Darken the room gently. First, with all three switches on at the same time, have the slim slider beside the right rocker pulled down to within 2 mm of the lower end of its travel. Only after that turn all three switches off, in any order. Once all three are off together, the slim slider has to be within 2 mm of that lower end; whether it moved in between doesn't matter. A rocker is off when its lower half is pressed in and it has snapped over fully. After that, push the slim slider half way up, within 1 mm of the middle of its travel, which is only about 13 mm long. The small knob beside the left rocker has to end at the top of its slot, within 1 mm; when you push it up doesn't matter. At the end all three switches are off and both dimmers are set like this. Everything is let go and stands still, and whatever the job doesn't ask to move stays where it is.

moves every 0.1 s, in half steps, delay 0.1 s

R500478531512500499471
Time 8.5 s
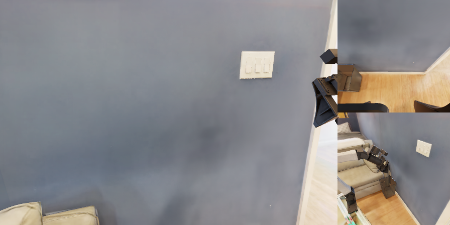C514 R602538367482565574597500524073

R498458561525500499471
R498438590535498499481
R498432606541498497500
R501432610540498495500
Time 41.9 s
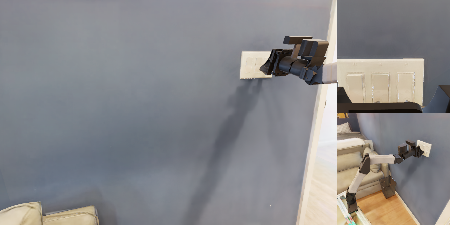C514 R601502453480476595598501521044

hold
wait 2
R499494504
R499490511
R499492511
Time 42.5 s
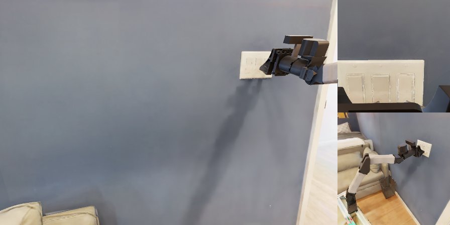C514 R601500453480474594598501521044

R499506511
R500526508491500498500
R499534511489500499500
R497540513489500499500
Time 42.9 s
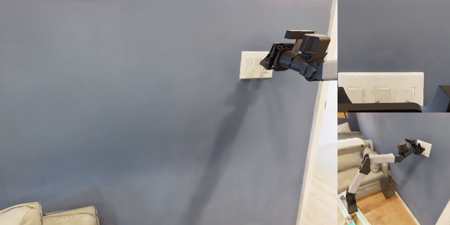C514 R601496453480471594598500521044

R498542517489500499500
R497542519491500498500
R497536518493500498500
R497524511
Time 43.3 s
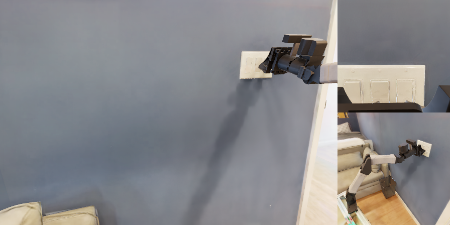C514 R601501455480474594598501521044

R497518511
R495522514
R495522512
R496520509
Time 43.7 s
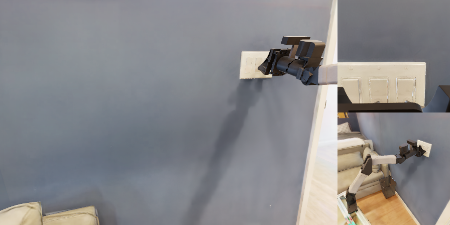C514 R601501456480474594598501521044

R496520509
R496520509
R496520509
R496520509
R496520509
R496520509
R497520511
R496520509
R496520509
R496520509
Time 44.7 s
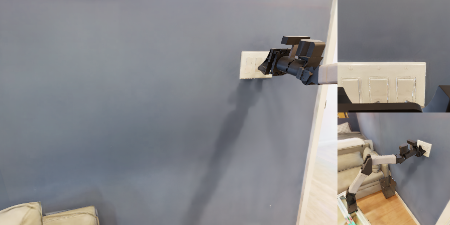C514 R601501456480474595598501521044

R496520509
R496520509
R499496496
R503472481
R507474467
R511476456
R513472455
R520466468498504499500
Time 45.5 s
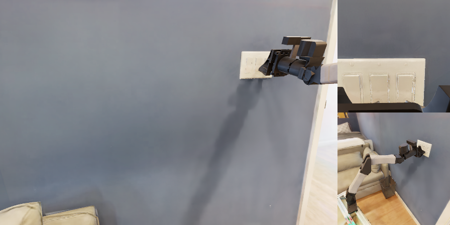C514 R602503453480478595598501521044

R524462481498506499500
R526470489493506498500
R526470491491506498500
R525470491493506498500
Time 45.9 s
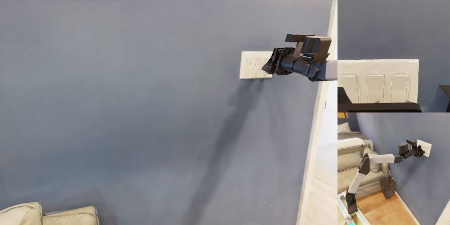C514 R605500452481480596598501519044

R516486498493504498500
R508504506493504498500
R503512512493502498500
R501518512493502498500
